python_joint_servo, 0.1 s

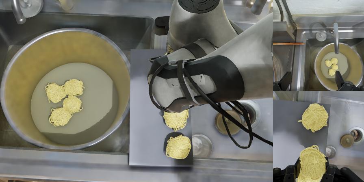R joints 6 -3 24 -157 1 153 22, 344 -112 78, 0 -2 -100, 11 -99 2, 50. L joints 3 -63 6 -161 3 124 8, 350 355 385, 46 0 -89, -3 -100 -2, 89. Camera -39 -14 950, 38 1 -92, 3 -100 0
right.servo_j([0.108, -0.049, 0.419, -2.735, 0.026, 2.672, 0.391])
right.gripper.move(0.050)
left.servo_j([0.049, -1.101, 0.110, -2.802, 0.060, 2.172, 0.134])
left.gripper.move(0.089)

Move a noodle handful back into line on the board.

right.servo_j([0.092, 0.064, 0.399, -2.704, -0.046, 2.746, 0.418])
right.gripper.move(0.010)
left.gripper.move(0.090)
